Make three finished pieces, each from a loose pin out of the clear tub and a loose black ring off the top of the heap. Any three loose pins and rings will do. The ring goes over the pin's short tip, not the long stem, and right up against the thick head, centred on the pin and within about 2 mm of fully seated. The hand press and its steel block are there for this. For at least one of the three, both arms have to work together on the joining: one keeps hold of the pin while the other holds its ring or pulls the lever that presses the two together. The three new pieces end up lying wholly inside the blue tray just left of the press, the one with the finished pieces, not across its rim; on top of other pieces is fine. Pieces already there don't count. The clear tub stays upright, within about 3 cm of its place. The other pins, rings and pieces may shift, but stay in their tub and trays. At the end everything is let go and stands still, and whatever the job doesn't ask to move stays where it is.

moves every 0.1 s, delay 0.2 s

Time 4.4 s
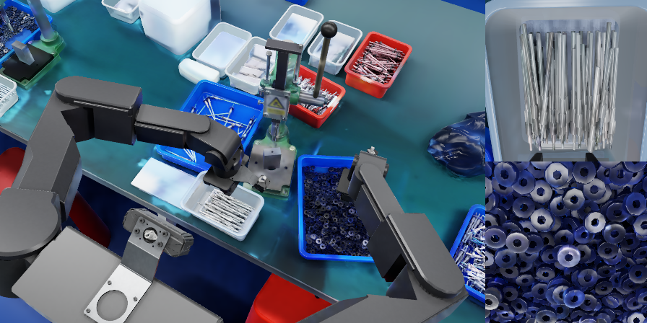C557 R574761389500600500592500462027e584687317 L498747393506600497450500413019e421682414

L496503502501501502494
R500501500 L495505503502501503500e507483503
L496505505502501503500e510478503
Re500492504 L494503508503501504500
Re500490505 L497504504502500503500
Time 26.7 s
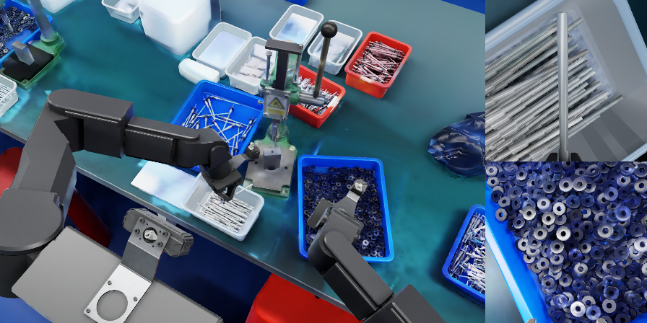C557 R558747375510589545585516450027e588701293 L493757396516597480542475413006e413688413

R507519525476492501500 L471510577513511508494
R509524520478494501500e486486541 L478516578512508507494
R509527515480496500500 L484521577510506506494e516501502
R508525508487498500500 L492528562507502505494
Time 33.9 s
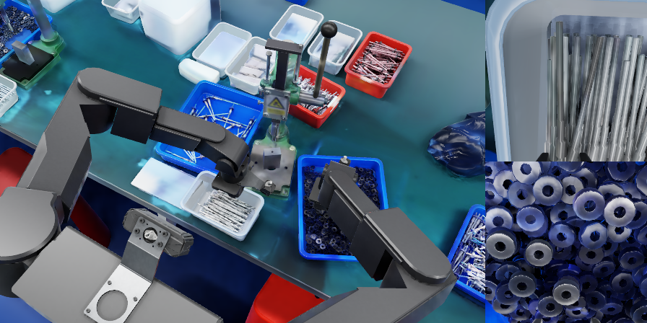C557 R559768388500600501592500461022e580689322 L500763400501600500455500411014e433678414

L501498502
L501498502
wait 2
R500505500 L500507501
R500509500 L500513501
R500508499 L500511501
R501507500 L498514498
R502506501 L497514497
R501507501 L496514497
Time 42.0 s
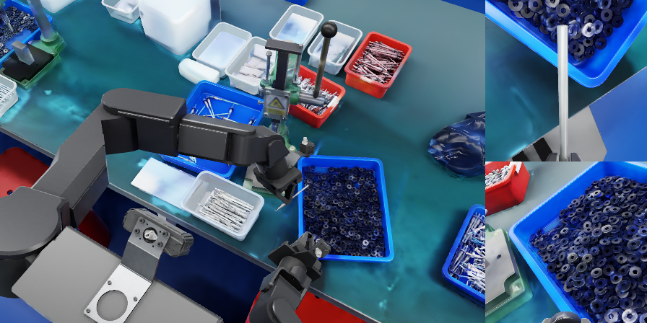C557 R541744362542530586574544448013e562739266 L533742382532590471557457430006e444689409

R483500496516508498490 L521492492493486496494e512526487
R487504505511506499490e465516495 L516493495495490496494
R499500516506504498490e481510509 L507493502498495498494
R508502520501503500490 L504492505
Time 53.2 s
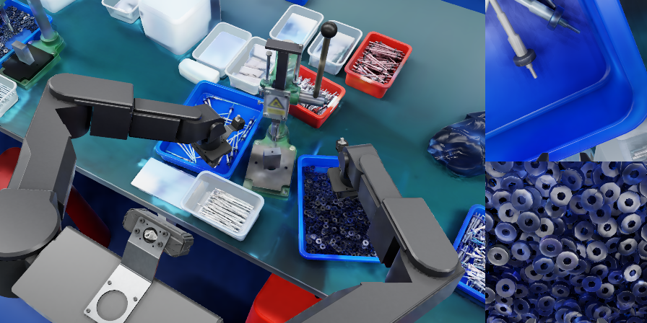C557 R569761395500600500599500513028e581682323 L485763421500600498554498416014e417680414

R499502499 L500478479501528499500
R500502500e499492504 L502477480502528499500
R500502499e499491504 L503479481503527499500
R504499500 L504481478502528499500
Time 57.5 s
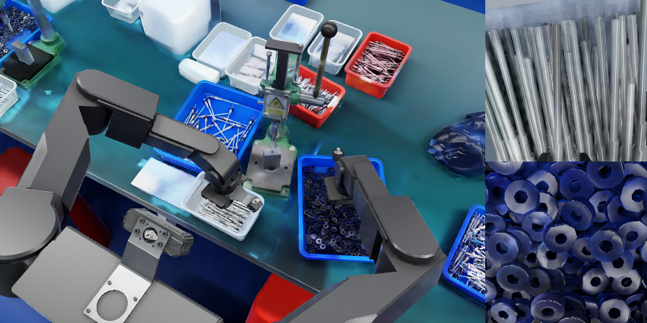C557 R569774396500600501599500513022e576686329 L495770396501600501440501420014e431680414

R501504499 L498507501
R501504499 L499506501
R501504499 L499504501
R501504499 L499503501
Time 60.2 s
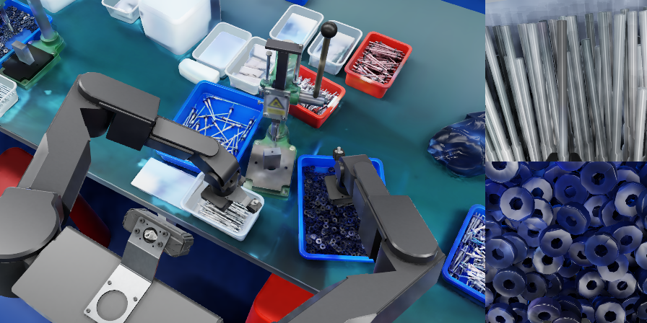C557 R569774397500600501599500512013e576685329 L494772396501600501440501420006e431680414

R499454494510504501490 L513447500499497497494
R497455492515507502490 L522443501499492496494
R488466484518508503490 L525455497497486496494
R482472483520508504490 L526465491493481496494e500494500
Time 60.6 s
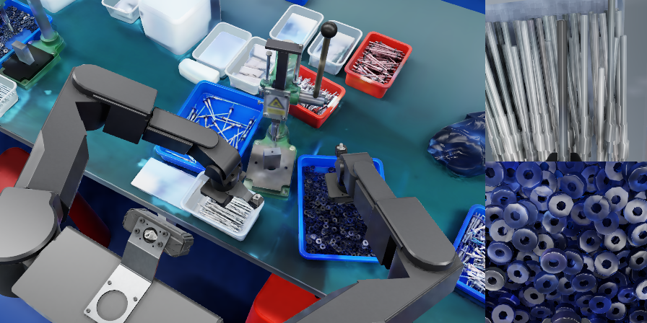C557 R569763393502600509600498504013e583681321 L496759394498600497446497416006e430675415

R478478479520508504490e520514453 L529472489492478496494
R480481477520509504490e516519454 L531476488491477495494
R477483477521509505490 L528481486490477496494
R480481478521509503490 L527486484490477497494
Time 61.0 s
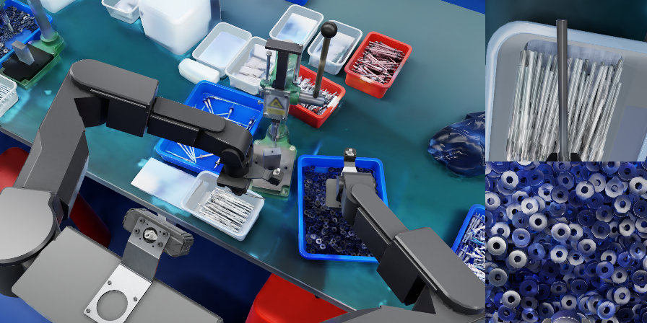C557 R565756389504594534599500489013e590683307 L505749392504599489473490404006e431673415

R479481478521509503490 L528487484490477497494
R479483477521509504490 L529486483489477496494
R479484477520509504490 L530487485489477496494
R481484477520510503490 L529489486490477496494
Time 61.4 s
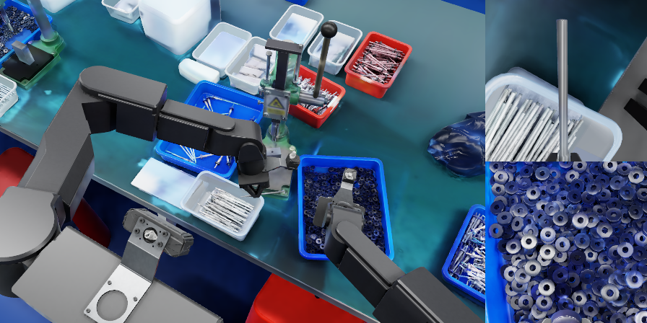C557 R558752380510578562595510472013e591695291 L517744387515596477513475404006e436678413

R480484478521510503490 L531489486490477496494
R480486478520510503490 L530490487489477496494
R481487479520511504490 L531491489489476496494
R479486482521510504490e472547471 L530492490489475497494
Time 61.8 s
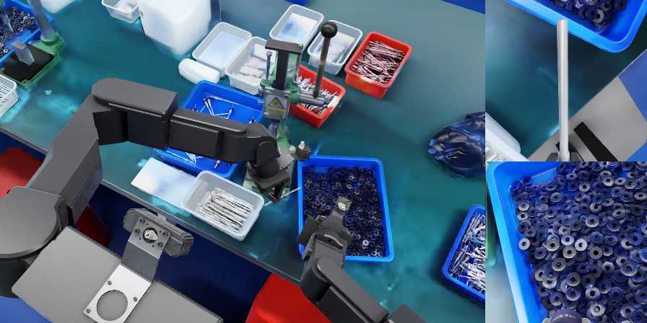C557 R553749373520560578590519462013e588707281 L526742383526593472540464416006e440684412

R474487484521510504490 L529493489489476497494
R474491483520511506490 L529493488489478496494
R477490485521511505490 L521494491491484497494
R480490485521512504490 L514495493493490498494
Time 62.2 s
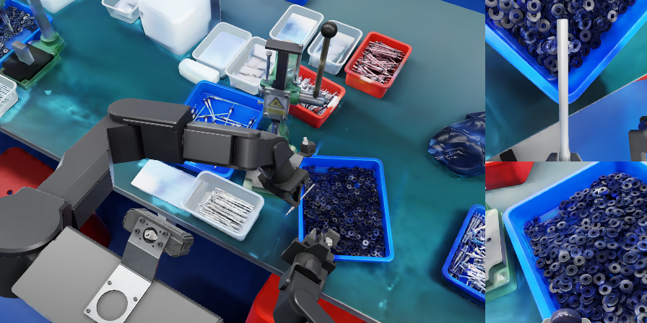C557 R545746364535532588582535454013e574727268 L539741379541587473567451445006e447694407

R478493486520511504490 L507495499497494499494
R478495489519511504490 L503495500
R483499498513510503490 L501496499
R486502508509508502490 L500495500
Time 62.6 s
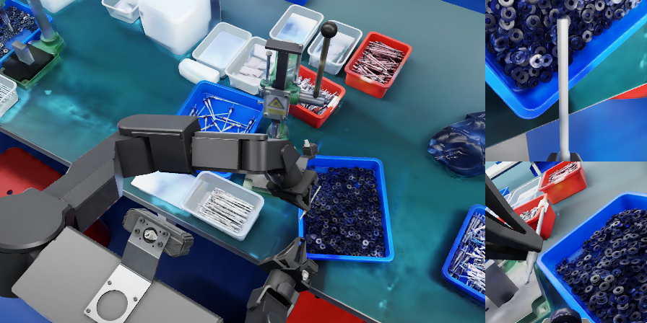C557 R535741357548506587573553456013e557742261 L542741377544585472571448453006e450700404

R498498519506504500490 L500495500
R507500523 L501495500
R514498519e501501513 L500497500
R512495516e501501510 L500498500
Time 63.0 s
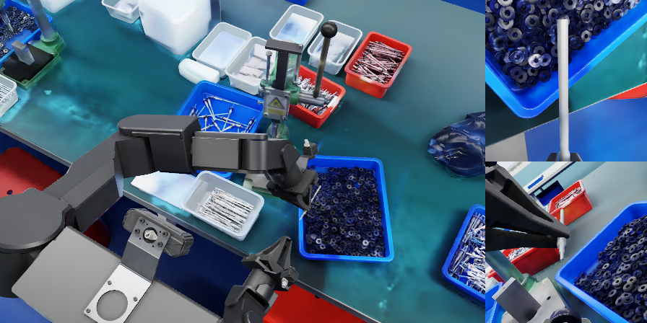C557 R530742360553501585569558456013e547748261 L543741377544585472572448454006e450700404

R508497508
R505498505
R506496504
R506496504
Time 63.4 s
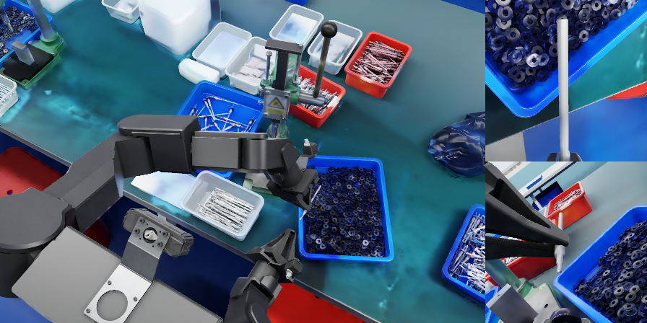C557 R533742364553501585569557456013e547748263 L543740377545585472571447454006e450700404

R505496504
R505496504
R504497503
R502499502
hold
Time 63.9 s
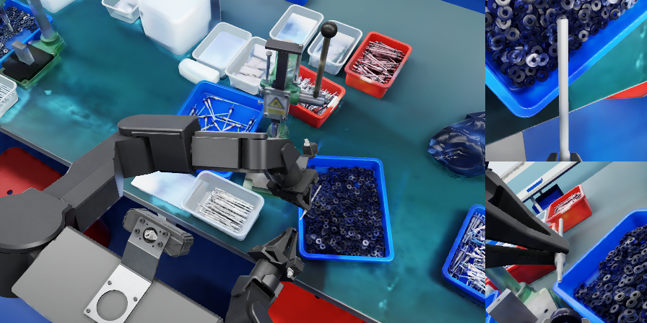C557 R534741365554499584569557456013e548748264 L543740377545585472571447454006e450700404

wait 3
R502498503
R503497505
R505496507
R504497507
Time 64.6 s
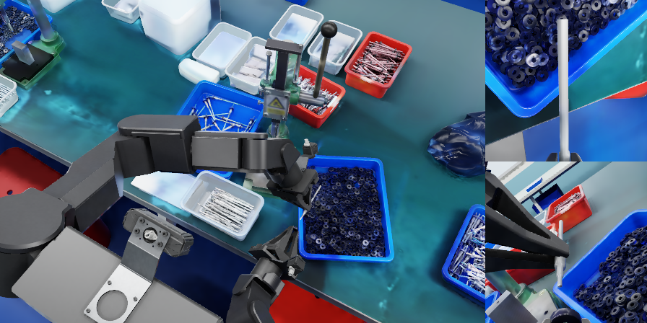C557 R534741366554499584569557456013e548748265 L543740377545585472571447454006e450700404

R504498506
R504498505
R504499504
R504500504
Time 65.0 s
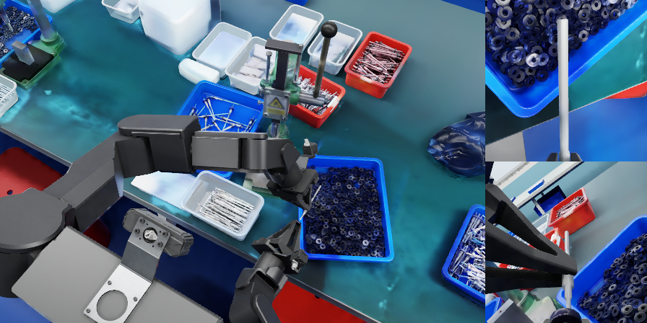C557 R536740368554499584569558457013e549748267 L543740377545585472571447454006e450700404

R502500503
hold
hold
hold
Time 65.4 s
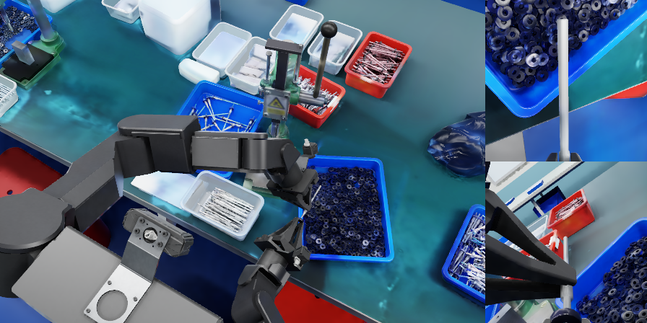C557 R537739370554499584569557456013e550748268 L543740377545585472571447454006e450700404

hold
R500502500
R500502501
R501503502
R502502504
R504500506
R505499507
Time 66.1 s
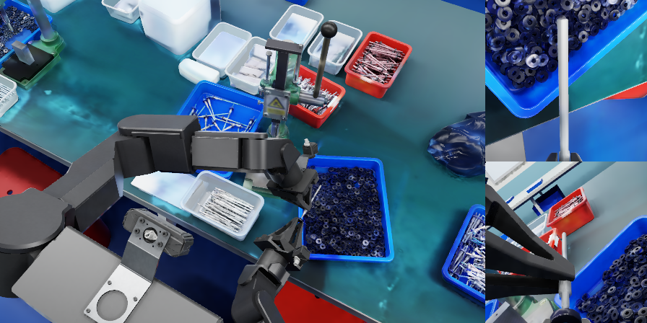C557 R537740370554500584569557456013e550748269 L543740377545585472571447454006e450700404

R504499505
R504499505
R505499505
R505499506
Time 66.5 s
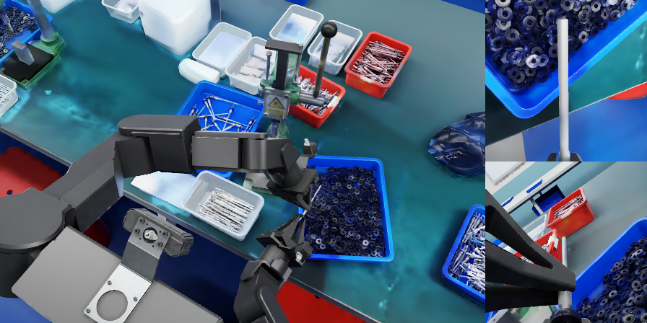C557 R538740372554500584569557456013e550747270 L543740377545585472571447454006e450700404

R505500506
R506499507
R507499507 L499500498
R508499508 L500499496
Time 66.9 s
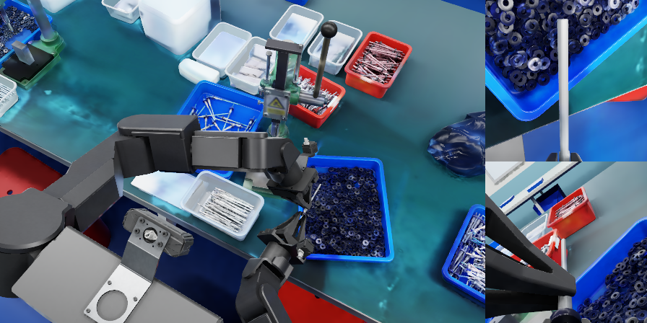C557 R539740374553500585569557456013e551747271 L543740378545585473572447455006e450700404

R508499507 L500500497
R500500500500500500490 L499500495
R500500500 L499499494
L500498493
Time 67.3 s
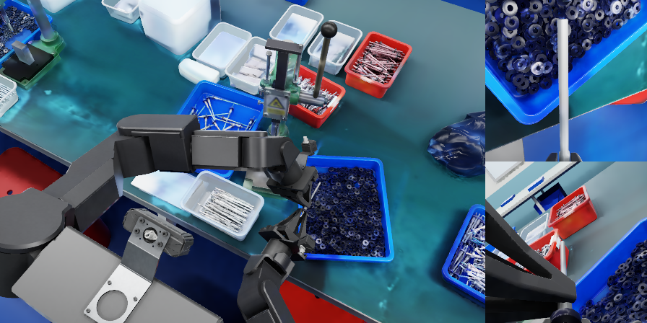C557 R539741376553500585569558457013e551747273 L543740379545585473572447455006e450700404

L500499493
R499500498500500500514 L499499493
R499500497 L499499493
R498500496500500500514 L500499493
R497499496500500500505 L501500497
R494499491 L500500498
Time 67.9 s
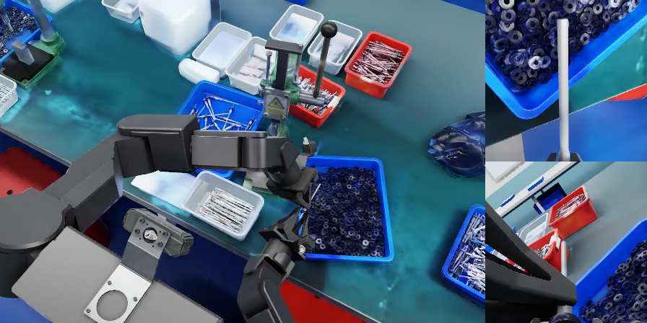C557 R540741376553500585569557456025e551747272 L543740378545585472572447455006e450700404

R490500486 L501500497
R488499475498499499512
R487498468496498497511
R499496465491496492507
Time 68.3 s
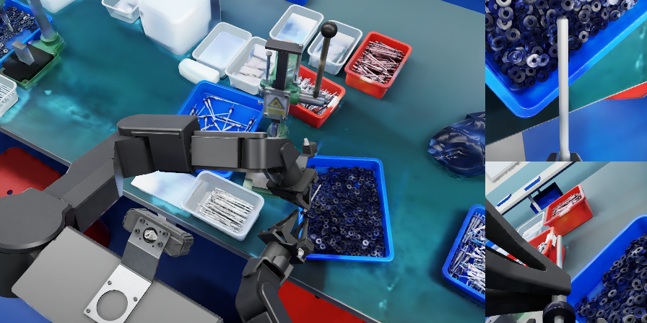C557 R538742372554502584569557454032e552746270 L543740377545585472571447454006e450700404

R514497464484495487500 L499501502
R527493468482494484500 L496502504
R531488474483493483500e554456496 L492503505
R533490477482494483500e550453498 L477508511503505502494
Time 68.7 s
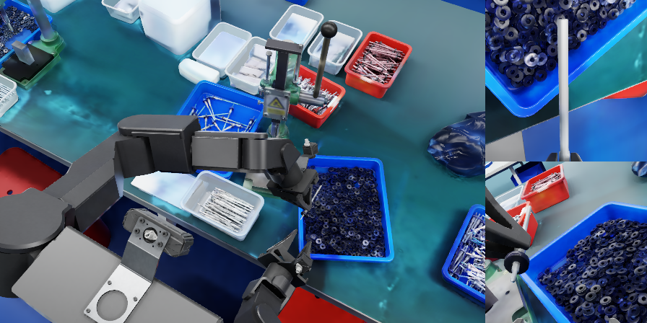C557 R541744359551514585577535447038e561739266 L543740377545585472571447454006e449700405

R531496477481495484500 L461514518506509504494
R523492485488495487500 L446521527511513508494
R516493489492496492500 L445516528514518508494
R505497492496498497500 L445514528516521509494
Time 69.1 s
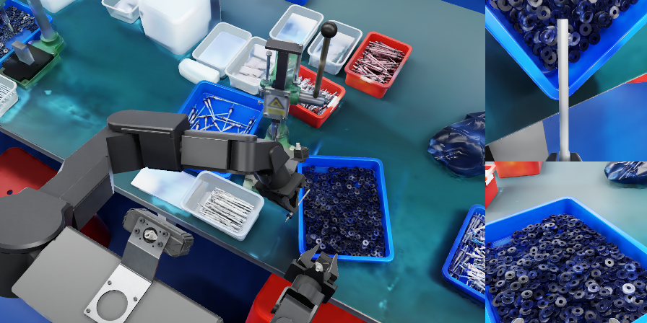C557 R554742353550524583585505447038e577724267 L530747380536588470567453442006e441696408

R500496495e499500490 L444515527515521509494
R500495497e496504488 L445514532514520510494e468476508
R501502494 L447512537514520510494e469479506
R500502495 L453509543513519509494
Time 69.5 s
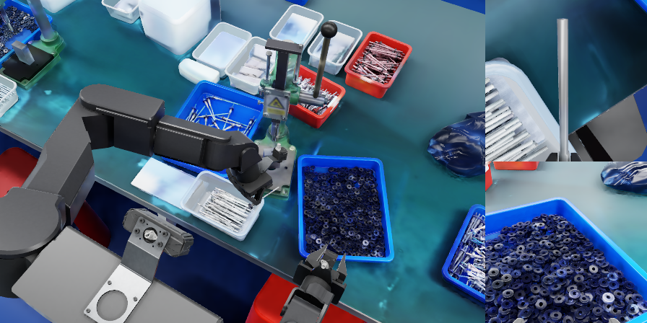C557 R556741352550524583586500449038e581719267 L511752389519596480550473418006e431686413

R500500497 L455507550515518509494
R500500498 L459505559512511507494
R500500498e495506489 L459505563508506505494
R500500498e493507487 L463507571506501503494
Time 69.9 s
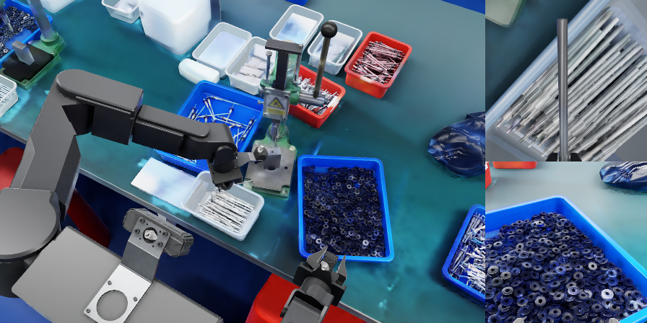C557 R555741351549525583586501449038e580721264 L492757405503600494521494402006e420678415

R502503497 L466507574503496501494
L474514575503495501494e493506499
L478520575503494501494e504512499
L487528558502493500494
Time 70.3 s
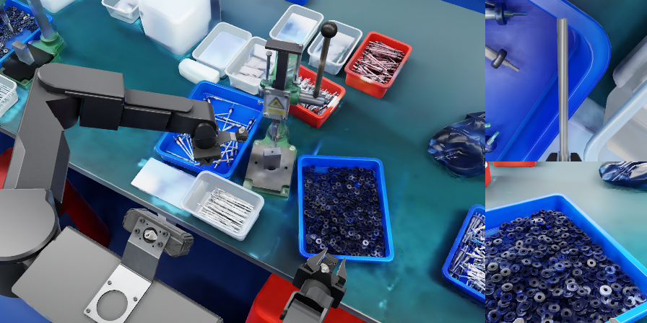C557 R555741350549526583586501449038e579722262 L481761429500600498514498401006e415676415

Re493507489 L491538538501495501494
Re492508488 L496533517
R501504498 L495528509500497502494
R498501501 L493519505500498502514
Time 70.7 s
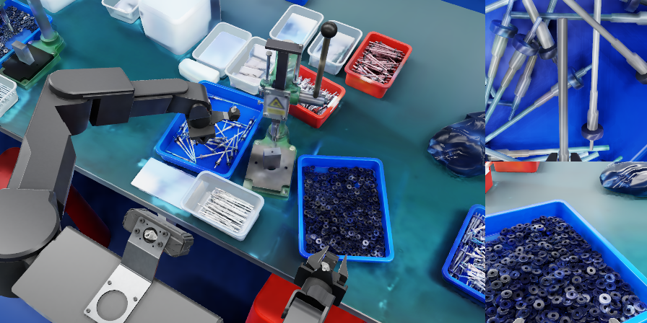C557 R557740350550524583586500448038e578722260 L479771445502600500519500402006e419680414

R497499501 L494515502
R498499501 L497509500500500501506
R499499501e495505494 L497506500
Re495504494 L497505500
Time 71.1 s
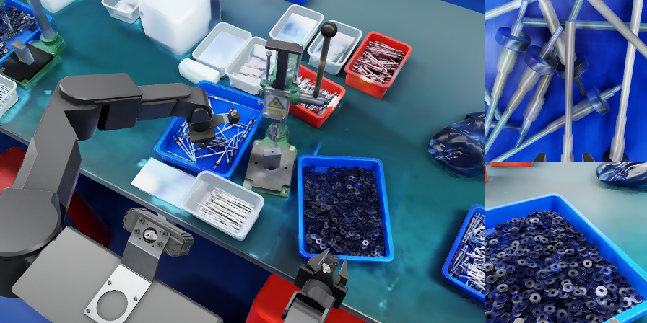C557 R556741350550526583586500449038e577723259 L478775446502600500520500402017e422683414

R501501499 L496505500
L497505499
L497505499
L497505499
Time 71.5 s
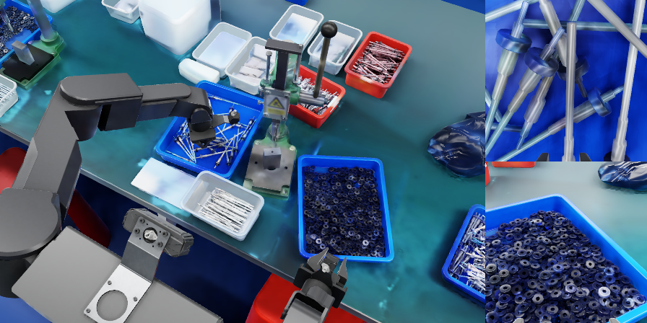C557 R556741350549526583586500449038e576724258 L478776447501600500520500402014e422684414

L498503500
hold
hold
hold
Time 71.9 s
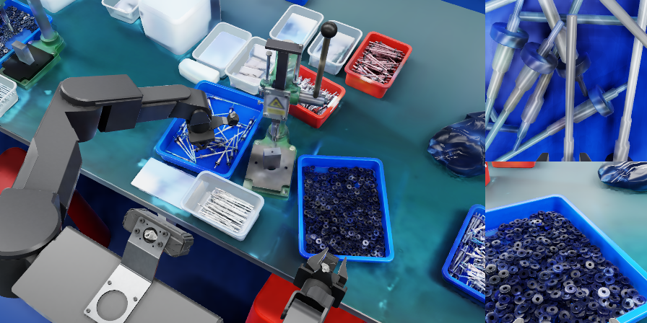C557 R556741350550525583586500449038e576724258 L477777446501600500520500402014e422684414

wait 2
L500493500
L501487500
L502466501500500499525
L504449502500500499525
L509430509502499496526
L514424510503499495514
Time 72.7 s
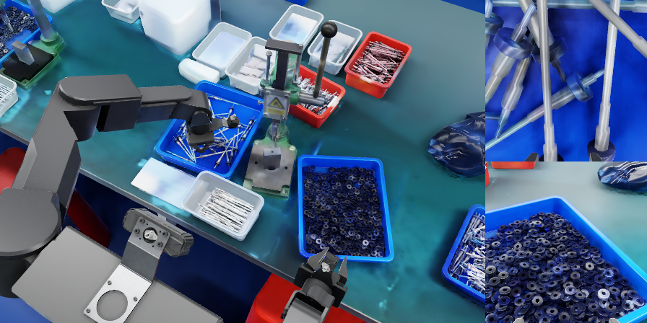C557 R556741350550525583586500449038e576724258 L476771444496600498519498402036e420681414

L512441504502501496507
L508459503501501497500e490482500
L503478502
L502486503
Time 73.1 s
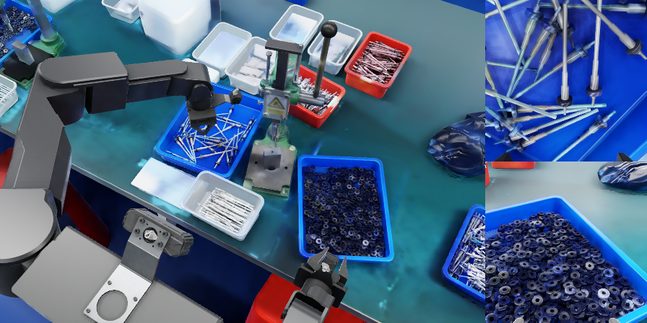C557 R556741350550525583586500449038e576724258 L480751446498600499519500402049e416672415

L500488503
L501489503
L501488503
L501489503
L501490504
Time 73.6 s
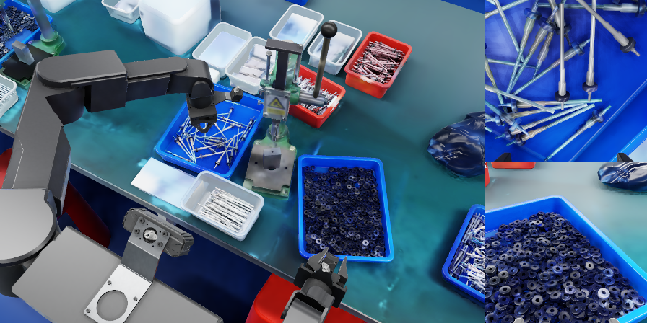C557 R556741350550525583586500449038e576724258 L480751446499600499519499402049e415671415

L501494502
L501497500
hold
hold
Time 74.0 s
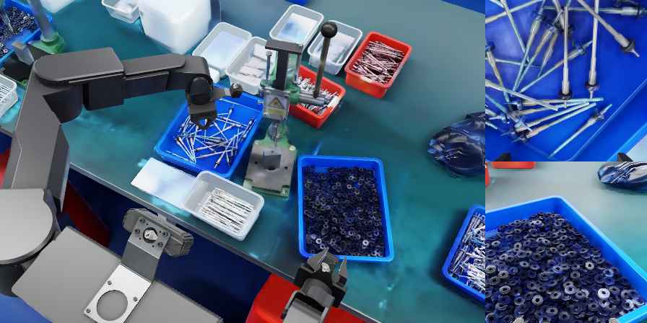C557 R556741350550525583586500449038e576724258 L480748446500600500520500402049e414670415

hold
hold
hold
hold
